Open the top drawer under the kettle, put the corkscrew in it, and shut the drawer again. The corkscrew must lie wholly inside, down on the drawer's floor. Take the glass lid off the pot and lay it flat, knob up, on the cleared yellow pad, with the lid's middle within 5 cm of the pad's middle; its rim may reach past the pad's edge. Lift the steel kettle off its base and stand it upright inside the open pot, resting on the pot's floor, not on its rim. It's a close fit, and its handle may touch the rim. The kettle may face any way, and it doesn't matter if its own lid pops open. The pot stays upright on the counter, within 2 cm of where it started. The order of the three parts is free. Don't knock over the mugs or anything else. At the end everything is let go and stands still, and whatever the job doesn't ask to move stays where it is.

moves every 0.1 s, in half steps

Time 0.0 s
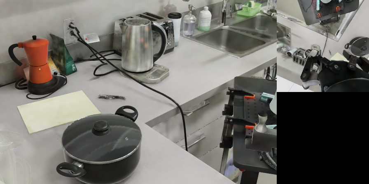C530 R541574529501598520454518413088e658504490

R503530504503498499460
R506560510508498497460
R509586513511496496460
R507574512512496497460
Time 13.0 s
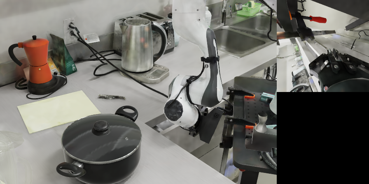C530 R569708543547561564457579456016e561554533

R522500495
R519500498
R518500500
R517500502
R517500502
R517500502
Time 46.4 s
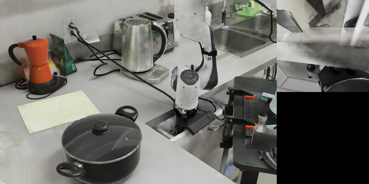C530 R545729542500598519425513436034e563560541

R497376496516498481500
R506364492512498479500e529366423
R528356483504500478500e559358462
R544354483499502475500
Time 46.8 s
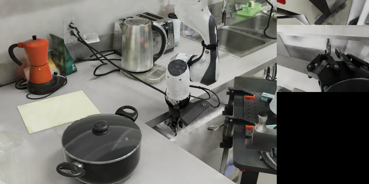C530 R540711541511596528427526437034e564543526

R564354473496504471500
R573356460494506471500
R577388437493498474500
R574420420493492479500
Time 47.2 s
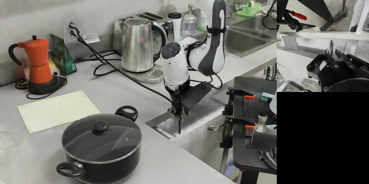C530 R546693535524594525429535438034e574527525

R565450421494488484500
R557482419495486487500
R546504420496484489500
R537514429496484489500
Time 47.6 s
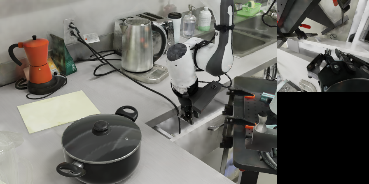C530 R553690523528593525437537432034e577523521

R523534442500488491500
R516548457503492490500
R509558467503496493500
R502552479503498495500
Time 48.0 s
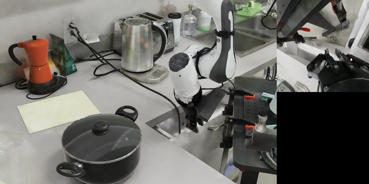C530 R556693516530592526442540428034e573526518

R495550487
R494546495504500497500
R494542499
R494538499505500498500
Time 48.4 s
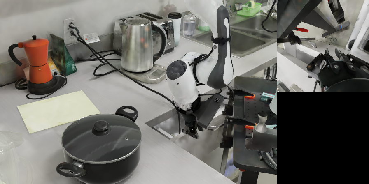C530 R556699514533591526444541428034e569531518

R495536497507500499500
R495534497506500501500
R494534495
R495532497504500500500
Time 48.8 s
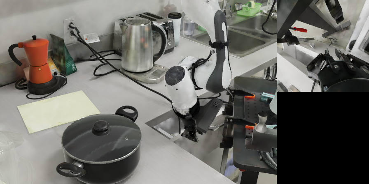C530 R556702513534590527445542428034e566534517

R496526500
R496522500
R497516501
R497514501
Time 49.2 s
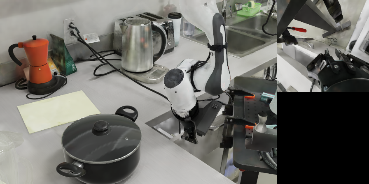C530 R556704513534590527445543428034e565536517

R497512501
R497510501
R497510501
R498508499
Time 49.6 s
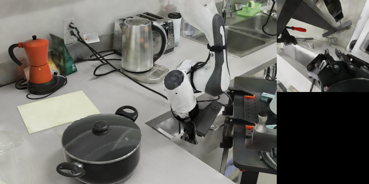C530 R556705513534590529445544429034e564537518

R499504497
hold
hold
hold
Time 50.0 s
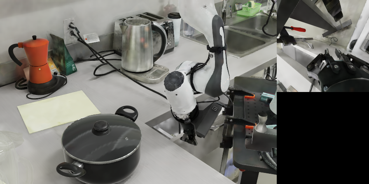C530 R556705513534590529445544429034e564537518

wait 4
R488506521506498505500
R474512541511496510500
R463520558515496514500
R459526562517494515500
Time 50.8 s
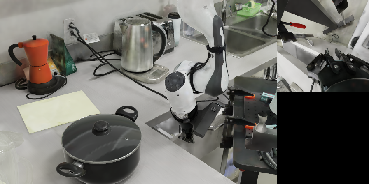C530 R553706517530589533444545430034e564538517

R454534567520492519500
R444540575524492523500
R438546581528490525500
R438550581530490526500
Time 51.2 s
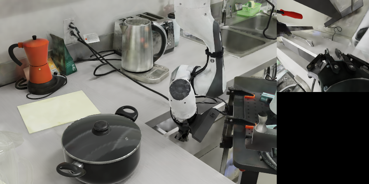C530 R549710525520587545442548434034e560542512

R439554579532490526500
R443554577533490527500
R457546579532490525500
R471536582532490522500
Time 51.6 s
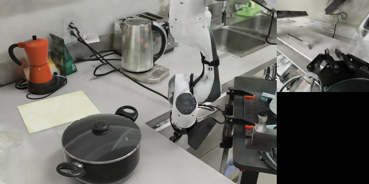C530 R541716536505579561437550440034e556551504

R488522583529492518500
R501510585526492515500
R504504584523494513500
R503500577519494511500
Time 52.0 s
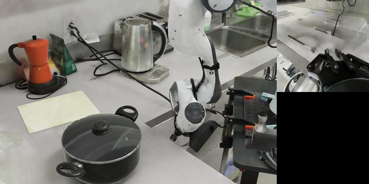C530 R541718546496571570435551444034e554557500

R502500565516496508500
R494500557513496504500
R490502548512498503500
R488504543510498503500
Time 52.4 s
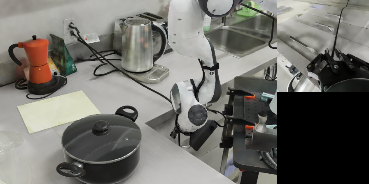C530 R541718552492567574434551446034e553559499

R491504538508498502500
R491506536506498501500
R490506535506498501500
R489506537506498501500
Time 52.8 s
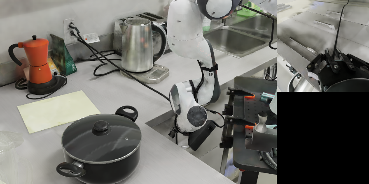C530 R539718554491566575433551447034e553560499

R486506538506498501500
R490504535506498501500e496514513
R491504531e496512513
R490502531
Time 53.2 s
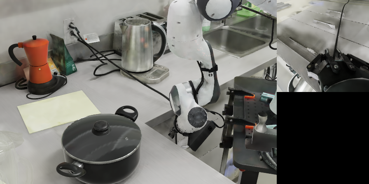C530 R539719554490565575433552447034e553561499

R490502531
R490502531
R490502531
R490502531
R490502531
R497488505496498494540
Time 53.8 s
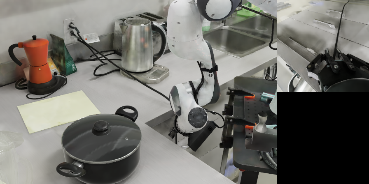C530 R539719554490565575433552447035e553561499

R503474479487496489540
R509464462482496487539
R521442434472494480530
R532420416466492474521
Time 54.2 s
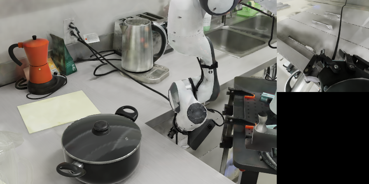C530 R538716549490570571436550441068e554555499

R534388416463488475512
R532362424464486478500
R526340442464484483500
R523328453467480486500
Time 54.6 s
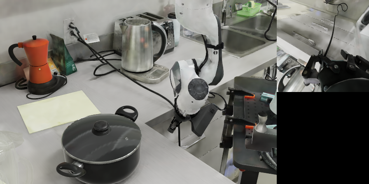C530 R537703539489579560444545431075e561539501

R521322461468480489500
R521322461469478490500
R511330450470480492500
R501336438471478495500
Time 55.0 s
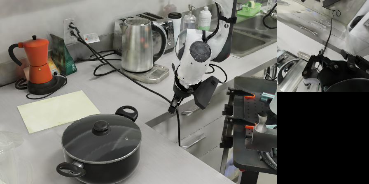C530 R534677533486588546453536419075e581516505

R484352423475480501500
R471364413478482505500
R467392413483484507500
R466416415488486507500
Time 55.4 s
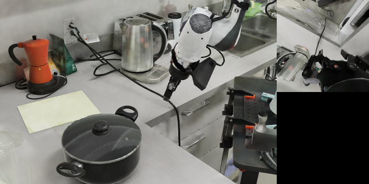C530 R527660523481590538458528414075e598506506

R465434421489488508500
R480456446492492503500
R474462448494492504500
R466464446494492504500
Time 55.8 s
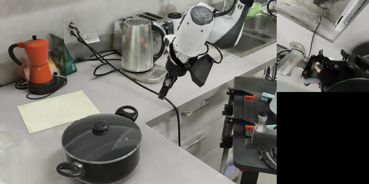C530 R521652513475591534460522411075e604504504

R454460435495490506500
R460466449495492506500
R456470448495492506500
R451472445495492506500
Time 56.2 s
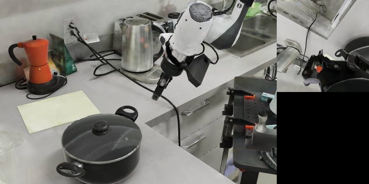C530 R515648504471591531462519409075e604503502

R443472434494492508500
R453480446495494506500
R452486443495494506500
R447490439495494506500
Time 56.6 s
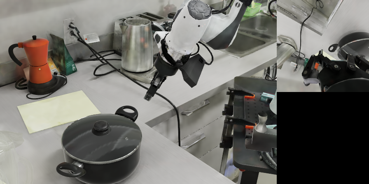C530 R507643495465589528465515407075e604503500

R438492430494496508500
R448496442493496505500
R447498441493496505500
R444496437493496505500
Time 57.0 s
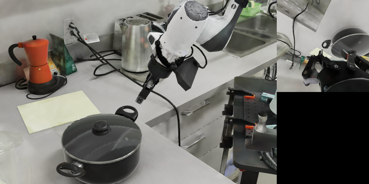C530 R500641486460588525468512406075e601505498

R435494428492496507500
R447498441493498505500
R446498438493498505500
R442498436492496507500
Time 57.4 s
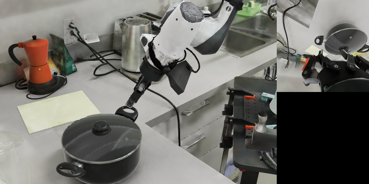C530 R492639477455587522469508405075e597506496

R437494432494496508500
R447498443495496506500
R451500450495496506500
R457502457496496505500
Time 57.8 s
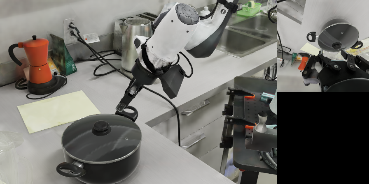C530 R486637469452586519471505405075e594508494

R458500462496496505500
R463500466496496505500
R469502472
R475504474
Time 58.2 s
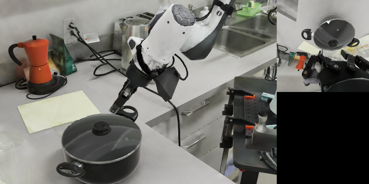C530 R481636464450585517472503404075e592510492

R477504478498498504500
R479504479
R480504481e481510502
R479504483499498502500e480510504
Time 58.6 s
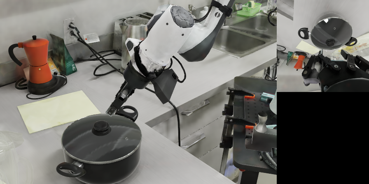C530 R479636461448584516472502404075e590511492

R481504489
R486506497
R488506503
R491506505
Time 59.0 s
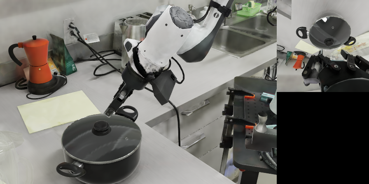C530 R478636459448584516473501404075e589511492

R492506503
R494506504
R494506504
R495504502
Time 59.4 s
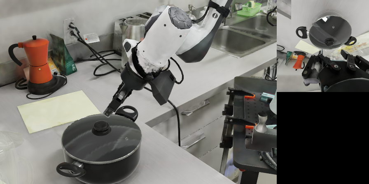C530 R477636460448584516472501404075e589512492

R497502501
hold
hold
hold
R490528502
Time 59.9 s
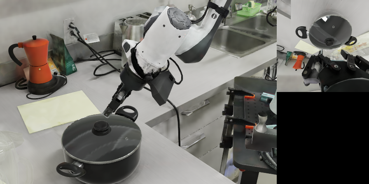C530 R477637460448584516473501404075e588512492

R482550505
R478560505
R474564503
R473558500
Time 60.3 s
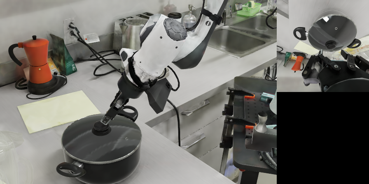C530 R475644461448584517473503404075e583516492

R474548499
R479538498
R482528496
R485522495
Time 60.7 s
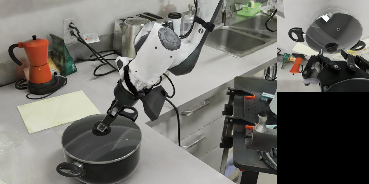C530 R473650462448584517473503404075e578520491

R487518496
R488518497
R487518498
R487518498
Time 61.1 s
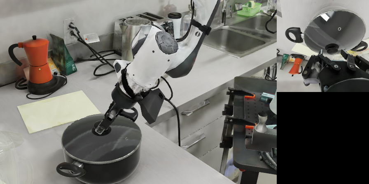C530 R471653462448584517473502404075e576522491

R490514497
R494510495
R496506494
R498502495
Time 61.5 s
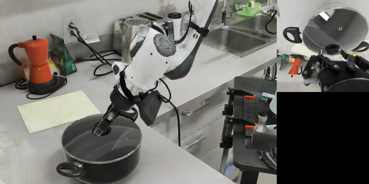C530 R470654462448584517473502404075e575523490

R500500496
R500500496
hold
hold
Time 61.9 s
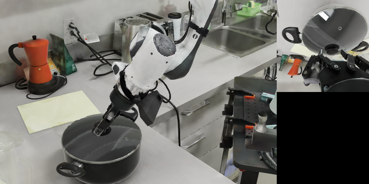C530 R469654462448584516473501404075e575523490

hold
hold
hold
hold
hold
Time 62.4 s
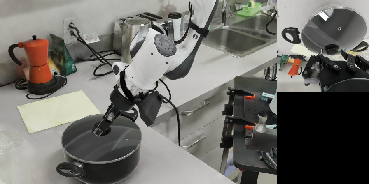C530 R470654462448584516473501404075e575523490

R500500500500500500460
R500500500500500500460
R500500500500500500460
R500500500500500500460
